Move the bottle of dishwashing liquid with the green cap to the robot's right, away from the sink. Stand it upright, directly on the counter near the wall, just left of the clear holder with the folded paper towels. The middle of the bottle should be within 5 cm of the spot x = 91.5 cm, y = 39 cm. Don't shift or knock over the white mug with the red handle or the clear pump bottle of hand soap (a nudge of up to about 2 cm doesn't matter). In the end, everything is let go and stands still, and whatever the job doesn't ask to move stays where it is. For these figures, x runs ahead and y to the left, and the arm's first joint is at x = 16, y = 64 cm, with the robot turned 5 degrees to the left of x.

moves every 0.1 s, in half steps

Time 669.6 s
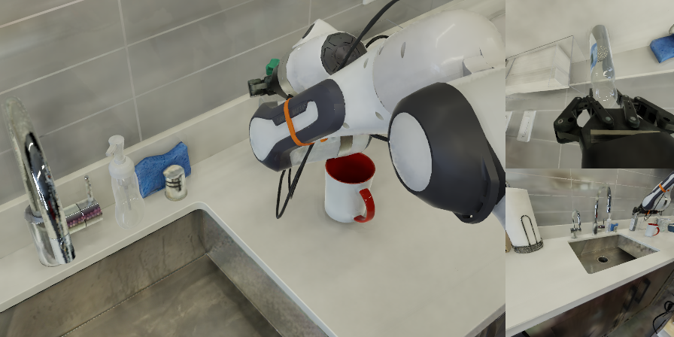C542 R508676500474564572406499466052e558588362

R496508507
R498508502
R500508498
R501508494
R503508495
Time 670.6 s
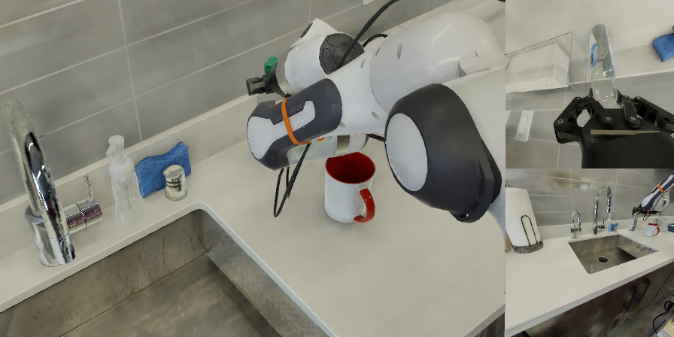C542 R508676502473564572406500466052e558589363

R503506495
R501506494498502498536
R501506494498502498536
R501506494498502498536
R501500496500500500529
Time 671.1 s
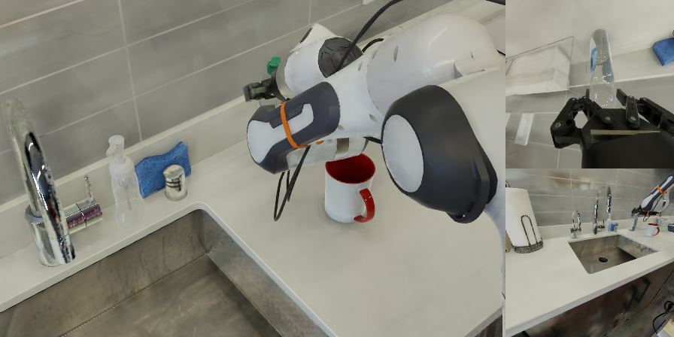C542 R508679501474565571406500466071e557590363

R498486500502500500520
R500478502502502500512
R500478502
R498480502
R498486500
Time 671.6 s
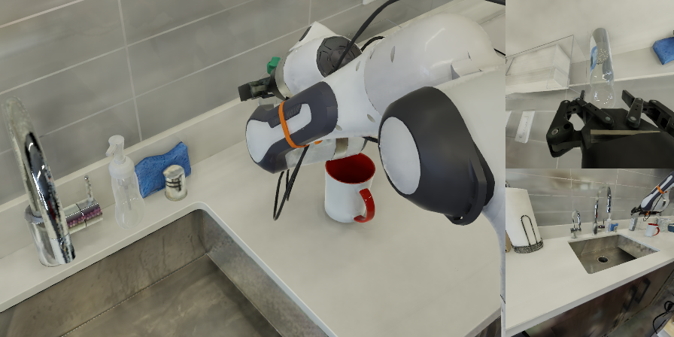C542 R508677501475564572406501466087e557590363

R500494500
hold
R502504498
R500506498
R498504498
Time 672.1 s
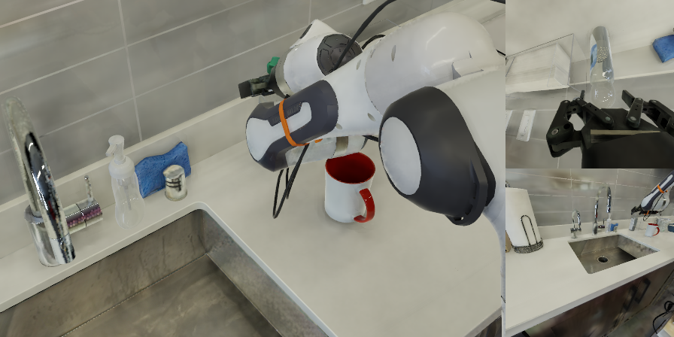C542 R508676501475564572406500467087e557589362

R503490484
R508476473
R520450445
R529428420
R535416403
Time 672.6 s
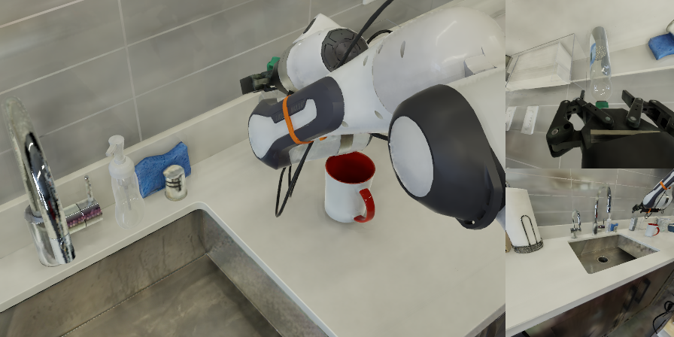C542 R510670497475564573406500467087e558585357

R537412393
R533428403
R528446414
R519472439
R512492462
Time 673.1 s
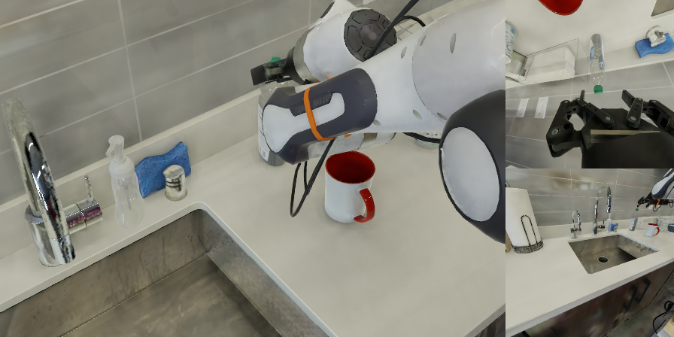C542 R514657484475564573405500467087e563576342

R507502479
R502506488
R502506492
R499502494
R499500496
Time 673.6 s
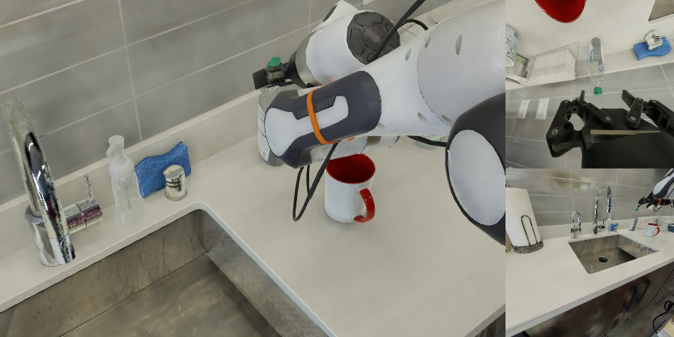C542 R515658482475565572405500467087e564575341

hold
hold
hold
hold
hold
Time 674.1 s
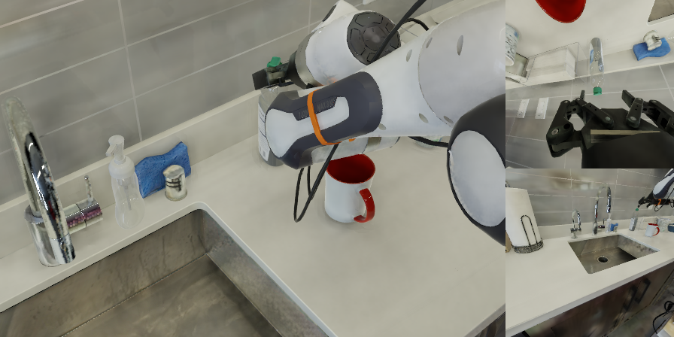C542 R515658482475565572406500467087e564575340

hold
hold
hold
hold
hold
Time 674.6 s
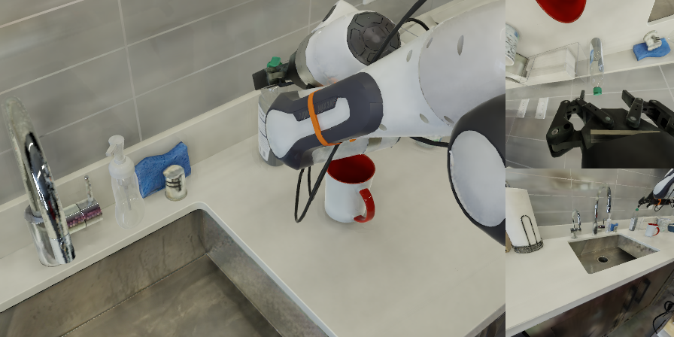C542 R515658482475565572406500467087e564575340

hold
hold
hold
hold
hold
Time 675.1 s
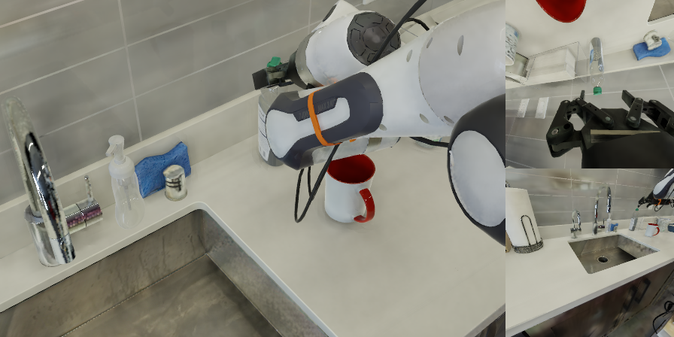C542 R515657482475565572406500467087e564575340

hold
hold
hold
hold
hold
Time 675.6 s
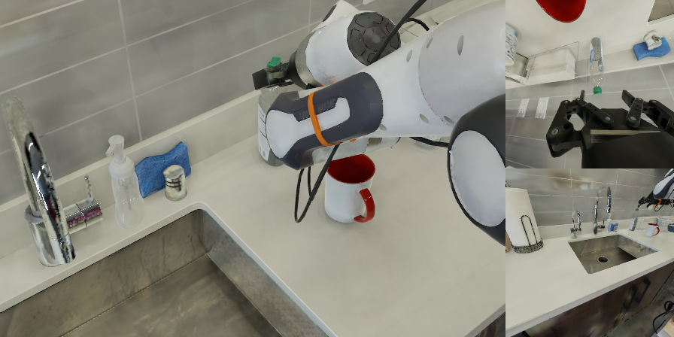C542 R515657482475565572406500467087e564575340

done
